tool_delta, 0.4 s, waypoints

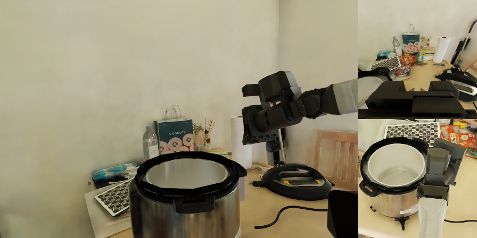R 202 164 588, -24 34 91, 97 0 25, 17. Camera 434, -1 13 99, 100 6 0

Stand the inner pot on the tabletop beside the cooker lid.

R502425478511494453501
